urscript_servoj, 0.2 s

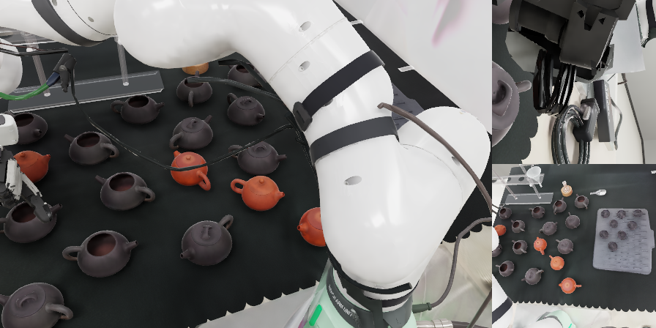R joints 29 57 27 -71 29 78 84, 269 482 145, -76 -34 -56, 40 -92 1, 67, tips -11 -85 261, -13 10 267, -38 -48 187, -55 -49 184, -73 -50 175. Camera -247 307 724, 66 -27 -70, -35 -94 4
servoj([0.5069, 0.9931, 0.4637, -1.2357, 0.5126, 1.3540, 1.4701])
rq_move(72)
set_thumb([-0.011, -0.085, 0.261])
set_index([-0.013, 0.010, 0.267])
set_middle([-0.038, -0.048, 0.187])
set_ring([-0.055, -0.049, 0.184])
set_little([-0.073, -0.050, 0.175])

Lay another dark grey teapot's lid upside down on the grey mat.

servoj([0.5197, 1.0167, 0.4699, -1.2567, 0.5252, 1.3939, 1.4645])
rq_move(59)
set_thumb([-0.012, -0.085, 0.261])
